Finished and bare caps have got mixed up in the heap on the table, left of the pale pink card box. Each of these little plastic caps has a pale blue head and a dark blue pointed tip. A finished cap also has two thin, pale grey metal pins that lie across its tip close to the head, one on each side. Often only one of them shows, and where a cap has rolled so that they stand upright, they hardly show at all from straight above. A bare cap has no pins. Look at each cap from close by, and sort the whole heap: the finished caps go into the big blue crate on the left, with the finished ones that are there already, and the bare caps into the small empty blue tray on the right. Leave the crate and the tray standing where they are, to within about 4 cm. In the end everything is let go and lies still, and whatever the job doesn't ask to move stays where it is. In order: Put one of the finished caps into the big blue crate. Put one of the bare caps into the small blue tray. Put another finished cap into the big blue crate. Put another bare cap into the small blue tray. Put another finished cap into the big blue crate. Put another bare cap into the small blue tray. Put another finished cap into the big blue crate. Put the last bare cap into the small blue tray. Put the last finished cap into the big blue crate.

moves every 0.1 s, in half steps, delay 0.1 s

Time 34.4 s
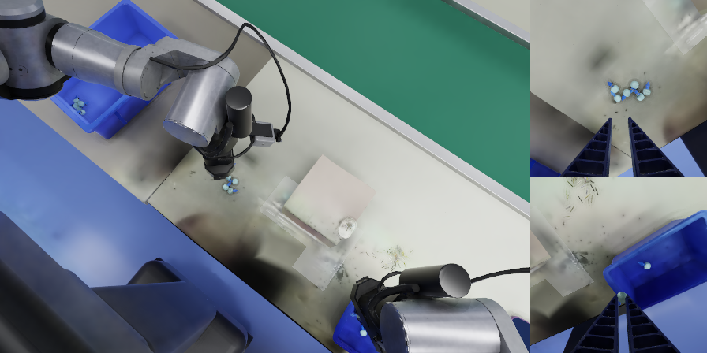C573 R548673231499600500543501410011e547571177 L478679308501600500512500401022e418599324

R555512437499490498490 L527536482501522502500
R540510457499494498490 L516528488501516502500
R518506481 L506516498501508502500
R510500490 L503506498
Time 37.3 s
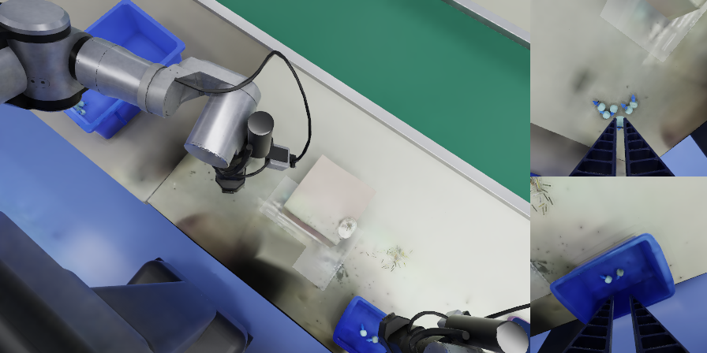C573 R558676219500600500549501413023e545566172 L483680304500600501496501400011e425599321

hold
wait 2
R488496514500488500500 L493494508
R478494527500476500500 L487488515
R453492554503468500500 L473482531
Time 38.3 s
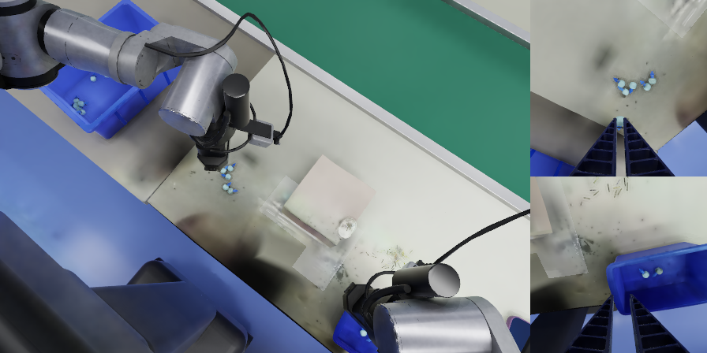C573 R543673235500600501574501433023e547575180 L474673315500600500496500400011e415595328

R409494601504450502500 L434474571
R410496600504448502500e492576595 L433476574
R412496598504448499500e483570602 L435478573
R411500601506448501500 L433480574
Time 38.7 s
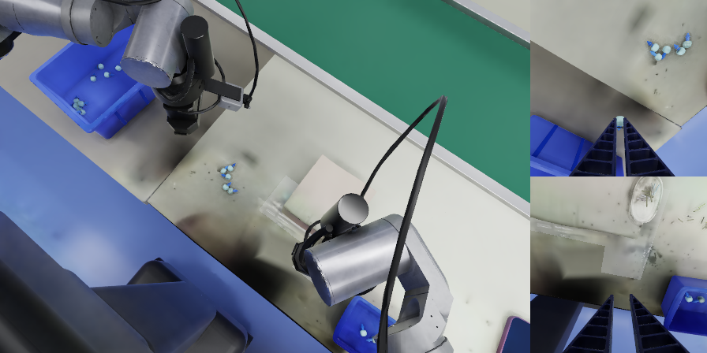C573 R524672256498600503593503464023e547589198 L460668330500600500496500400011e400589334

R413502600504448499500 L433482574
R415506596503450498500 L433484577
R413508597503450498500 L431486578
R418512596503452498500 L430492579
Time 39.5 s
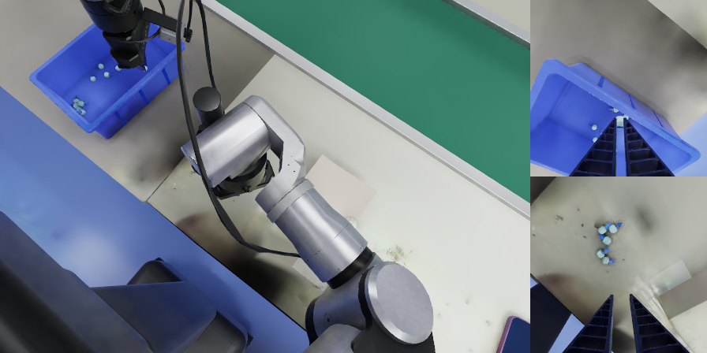C573 R488676296495600507594503535023e527600241 L432664362500600500495500400011e378579335

R456542557502470496500 L453526551e492518493
R478540530500480497500 L475530527
R491534515500488497500 L488528514
R501520504500494497500 L497518502
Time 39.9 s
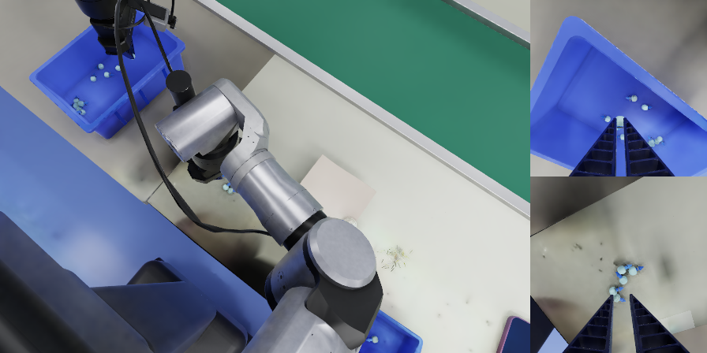C573 R479684306495600507585501553023e516601251 L425668371501600501496501400011e376581334

R500508500 L494508499
hold
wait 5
R501512502 L500522500
R501522502 L500542500
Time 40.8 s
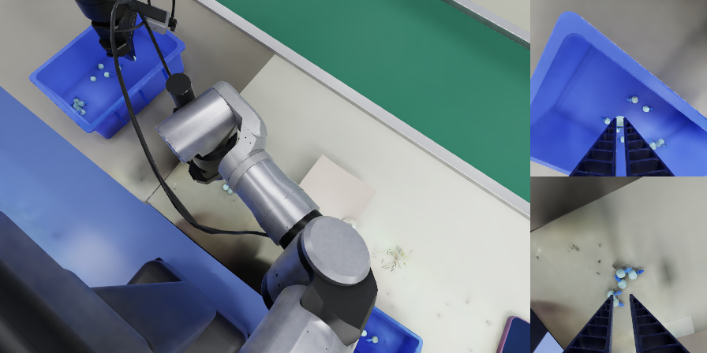C573 R479686306496600508584500554023e514601251 L424670371500600501496501400011e377582333

R498528501 L500566497
R500526503 L499576498
R498522501 L498570497
R498516501 L496556498
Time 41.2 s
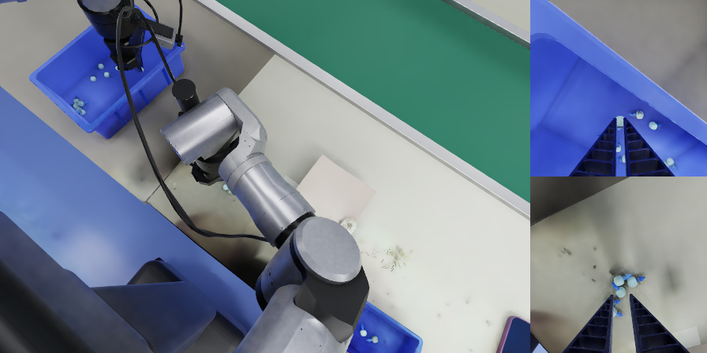C573 R480691307496600508584500554023e513603251 L425683371501600501496501400011e380588332

R497510500 L500534500
R498506501 L499520498
R497502500500500500484e503490508 L500506500500498500514
R497500500500500500484e503488508 L500502500500500500513
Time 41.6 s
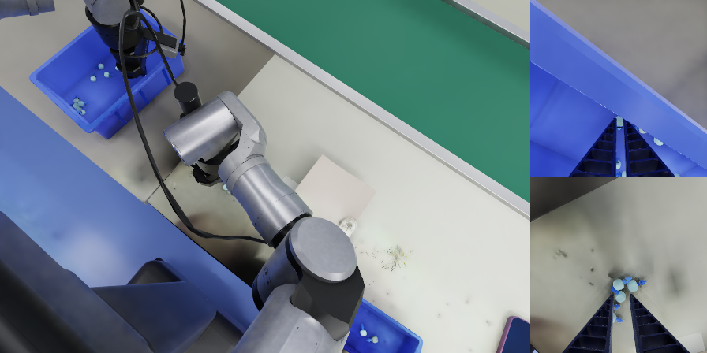C573 R480693307495600507584500554019e512603251 L424689371500600500496500400013e382591332

R502494499500500500492 L502482499500500500508
R502486499 L502462499
R502462499 L503428500
R498442501 L506408501
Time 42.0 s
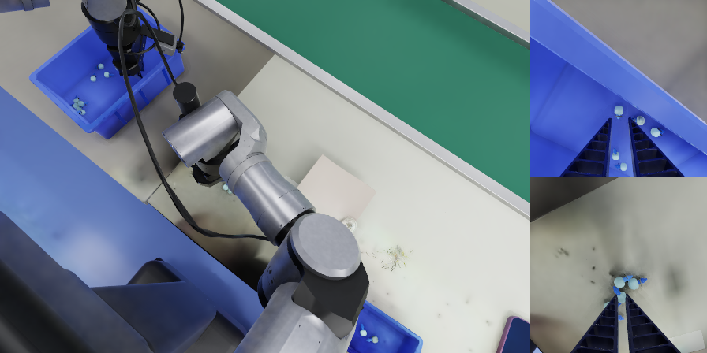C573 R480691306496600507584500554012e513601252 L423684370499600500496500400023e380589332

R500436503 L508420504e481472505
R498440501 L507440502e488484501
R500464503 L504470499
R498486504 L503490500
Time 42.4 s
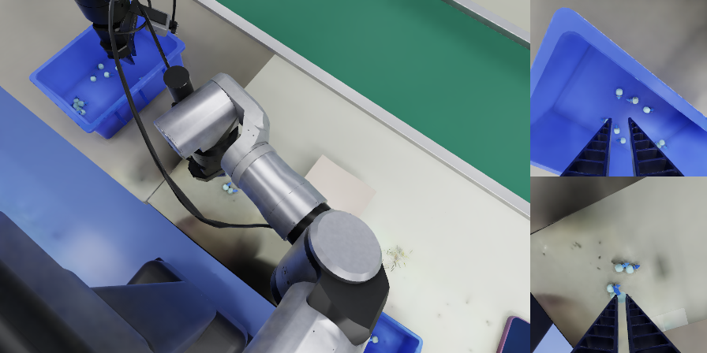C573 R480680306495600507584500554012e517597252 L424671371500600500496500400023e377584333

L503498498
hold
hold
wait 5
R510494487500504500490 L506490495500492500500
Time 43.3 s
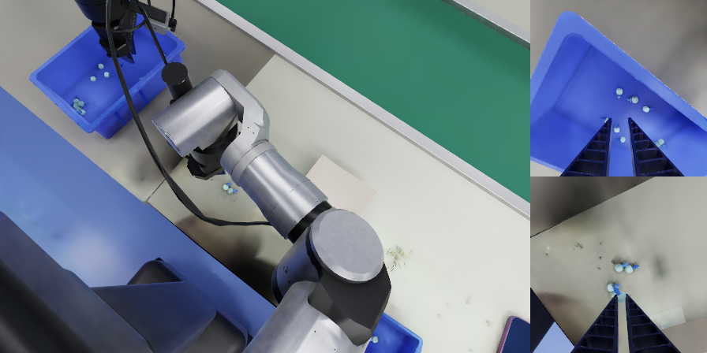C573 R480679306495600507584500554012e518597252 L424670371500600500496500400023e376583333

R522486473497510500490 L511480489500486500500
R544482446497514500490 L528468471500484500500
R561478428498516501490 L541462455500480500500
R576480409497518500490 L562470437500480497500
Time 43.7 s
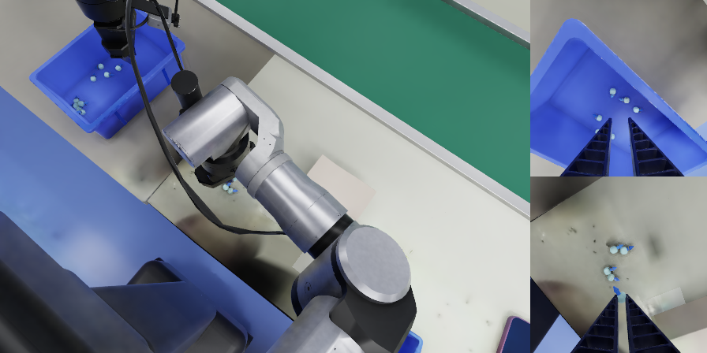C573 R487676299496600507588500547012e525596246 L427665366499600500509500400023e377582333

R580482400497518500490 L574480423500478497500
R581488395496518501490 L578496412499478498500
R583490395497520502490 L577506413500476500500
R582494396498522501490 L575520414500474500500
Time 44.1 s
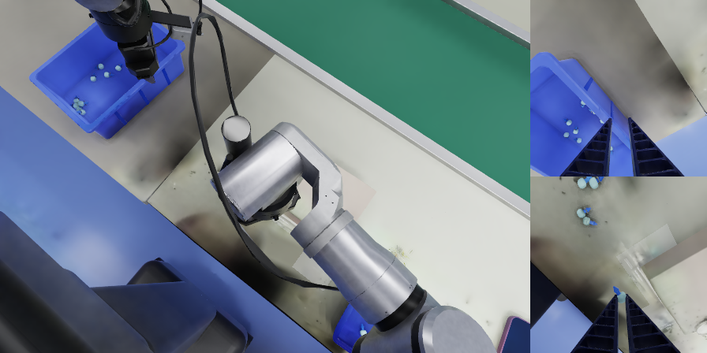C573 R504672279497600505594501534012e540593227 L442662351500600500528500404023e383585334

R582498396497524500490e537478378 L575524414500474500500
R582500396496524501490e526474379 L571532415498474501500
R585502397497524500490 L570536418500474500500
R585504397497524500490 L567542420500474500500
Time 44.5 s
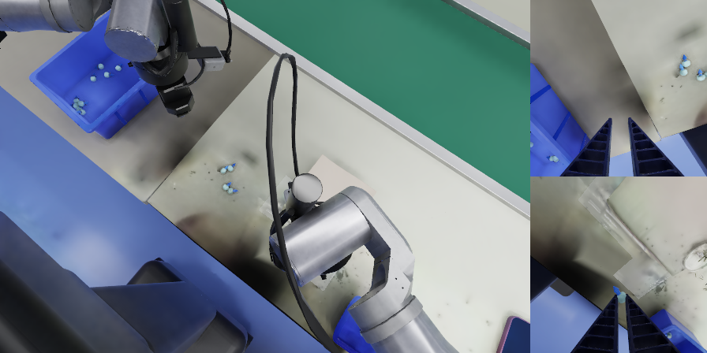C573 R522672257498600503599501517012e548586202 L457668333500600500548500412023e395593332

R583506395497522500490 L567546420500474500500
R586508396497522500490 L561548428498474501500
R585512394497522500490 L554550436498476501500
R582514404496522498490 L542546453501480502500e547518476
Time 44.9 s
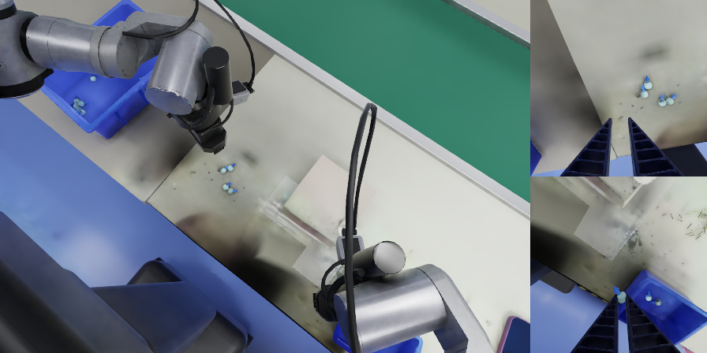C573 R540673236499600502600501501012e548573182 L470677318501600500565499424023e408601326

R576516409496520498490e483460452 L532542460500482500500e540512479
R556514434499516498490e487476467 L520532480500488500500
R537510453499514498490 L512526486501492502500
R518506481499508498490 L504516495
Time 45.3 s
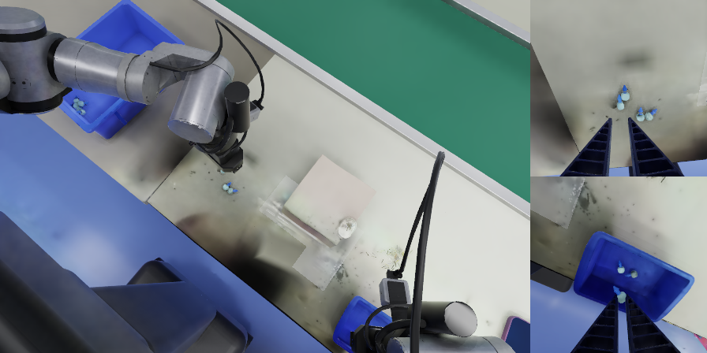C573 R552675221499600500599501488012e546565173 L476684311501600500573499432023e415604322

R509502493 L502508496
hold
hold
hold
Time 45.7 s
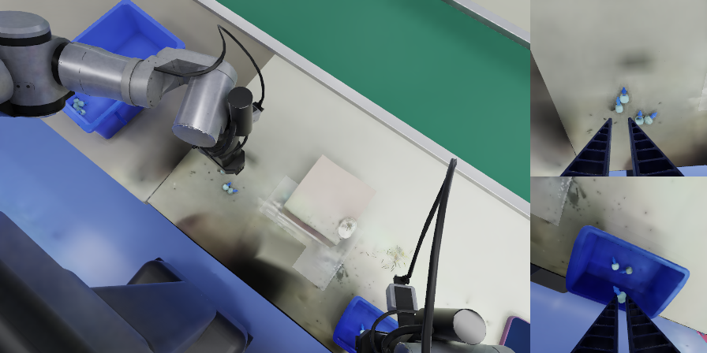C573 R554676219500600500599500486012e545565173 L477685310500600500574500433023e415605321

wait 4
R500516500 L497510500
R501530502 L497522500
R497544500 L496528498
R497552500 L496526498
R496546498 L496520498
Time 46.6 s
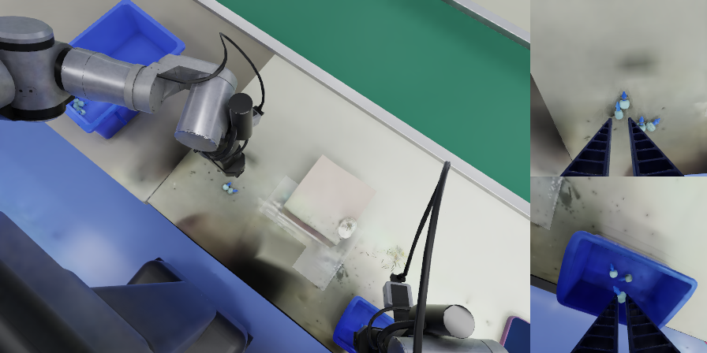C573 R555682220501600500599499486012e546570174 L477689310500600501574500433023e416606320

R498538497 L497516500
R500524497 L499510498
R498514497 L497506500
R499506498500500500514 L499504498500500500484
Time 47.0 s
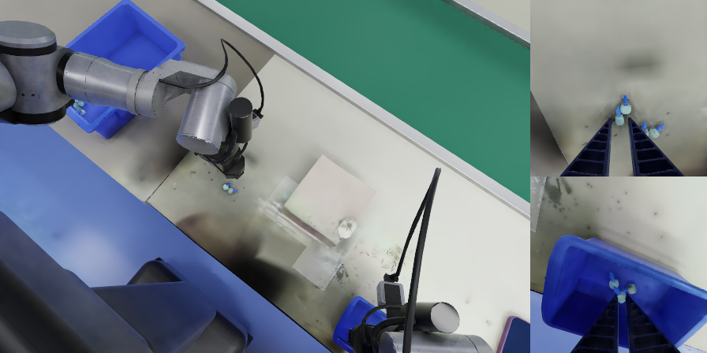C573 R554688220500600500599500486012e545575175 L476692310500600501574500433023e416607320

R498504497501500502512 L500502500500500500484
R498488497501500502509 L500494500498500501493
R499474496 L500488500
R500454500 L500464500
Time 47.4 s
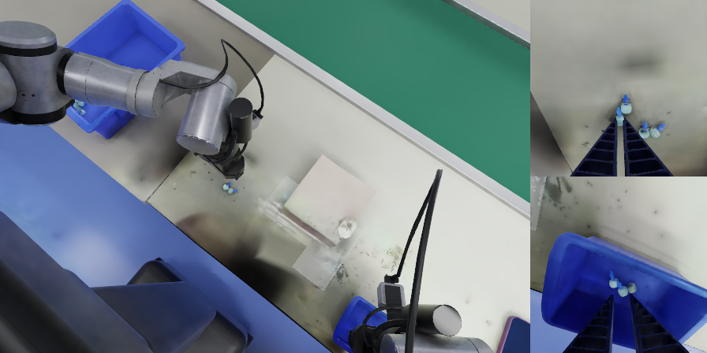C573 R554687220500600500599500486022e545574174 L476692310500600500574501433009e416607320

R498440501 L500444500
R500446503 L504436502
R498460501 L504438502
R500480500 L504464502
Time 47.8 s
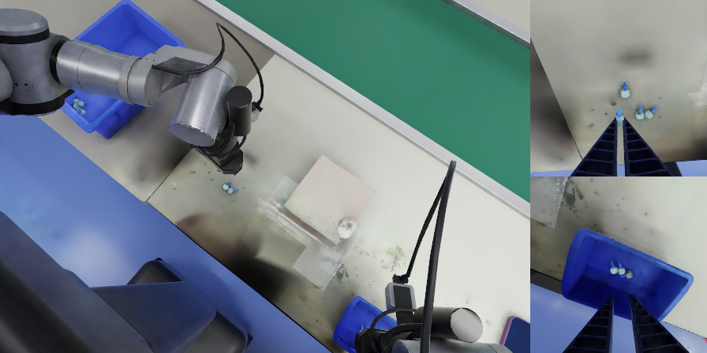C573 R554677220500600500599500486022e545566173 L476682310499600500574501433009e415604322

R501494502 L502486503
hold
hold
L489486506
L480474510
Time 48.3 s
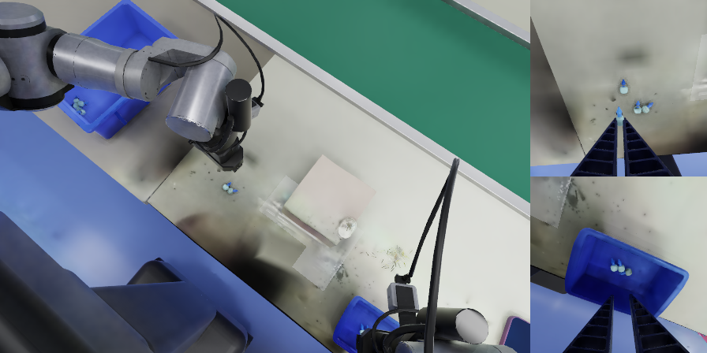C573 R554676220500600500599500486022e545565173 L476679310500600500574500433009e414602324

L455460527
L434450539
L414446552e407448544
L406446552e398438538
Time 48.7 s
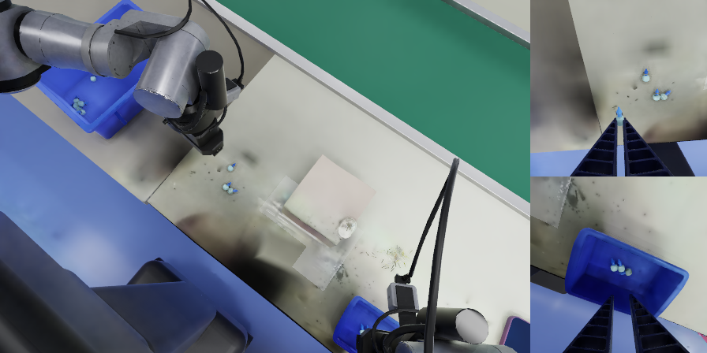C573 R554676220500600500599500486022e545565173 L465670316499600500574500433009e404598329

L398452561
L397456557
L392468560
L391476562
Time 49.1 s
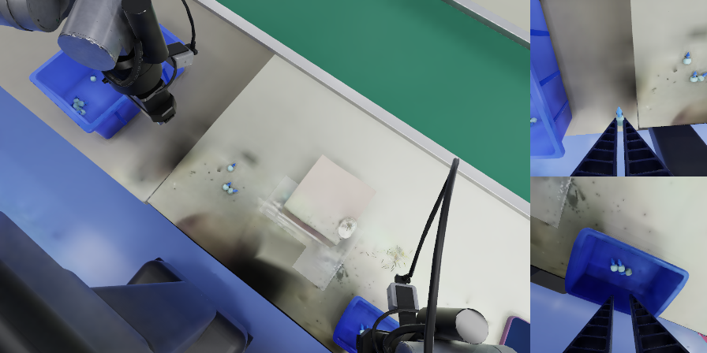C573 R554676220500600500599500486022e545565173 L443661329500600500574500433009e382585333

L388494561
L389506563
L394536556
L402560556
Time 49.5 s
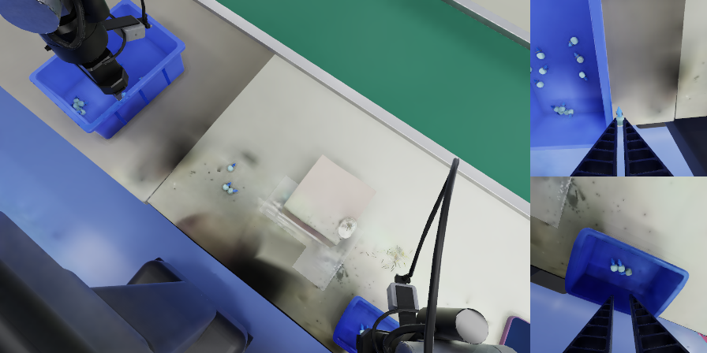C573 R554676220500600500599500486022e545565173 L421661341500600500573500432009e363575330

L422588540
L440604531
L467598510
L479584506e505558486
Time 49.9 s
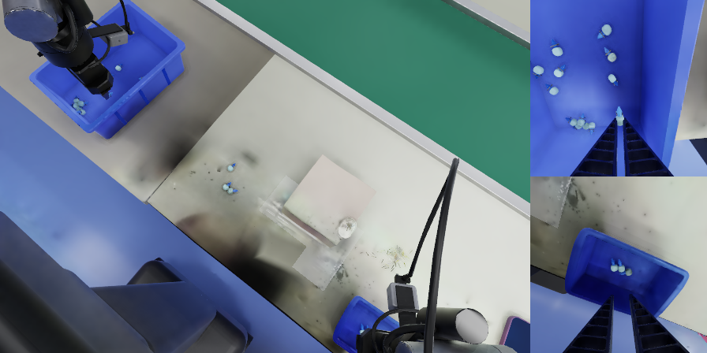C573 R554676220500600500599500486022e545565173 L408678349500600500574500432009e358578326

L491560502e504548489
L496540501
L501516504
L500506500
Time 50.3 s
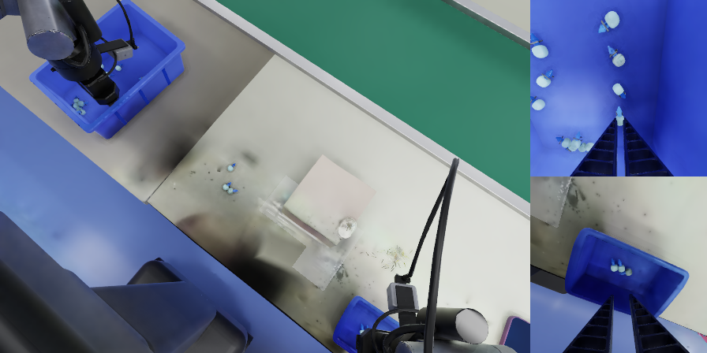C573 R554676220500600500599500486022e545565173 L406689350500600500574500433009e359586324

hold
hold
L499500498500500500514
L499500498500500500514
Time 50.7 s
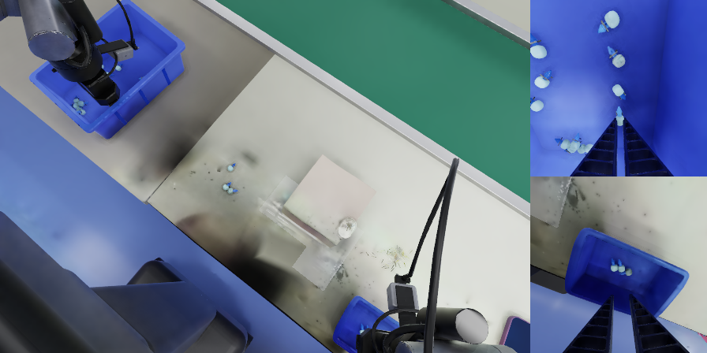C573 R554676220500600500599500486022e545565173 L406690350500600500574500433011e359586324

L500482500500500500507
L502462499
L513424497
L524396492
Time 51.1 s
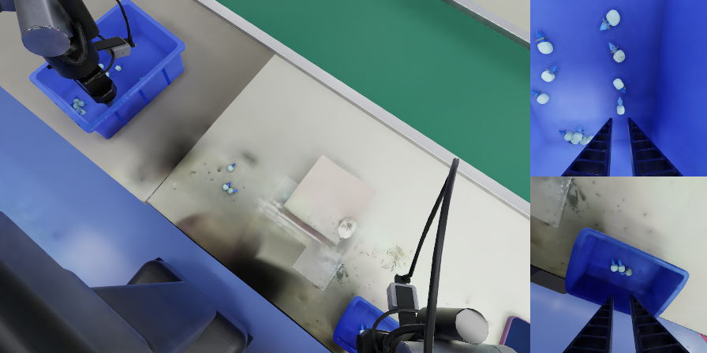C573 R554676220500600500599500486022e545565173 L406684349499600499574500433021e359583325

L551386481
L571388468
L600414453
L614436448
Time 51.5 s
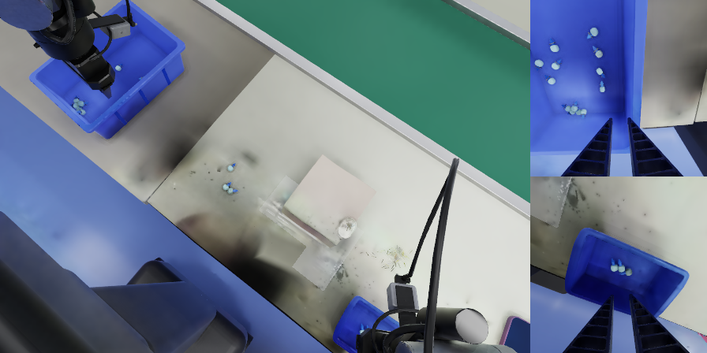C573 R554676220500600500599500486022e545565173 L417663344499600500575501434021e361576328

L625468436e589556527
L624488437e606558522
L623510433
L620524440
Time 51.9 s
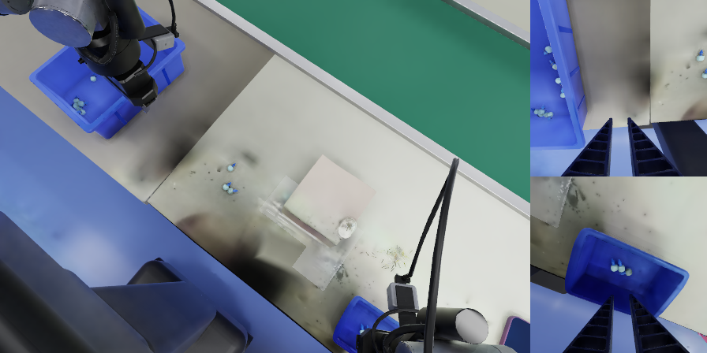C573 R554676220500600500599500486022e545565173 L442658331500600500575500433021e380586333

L616540441
L612550442e615528485
L602564446e606526477
L593572454
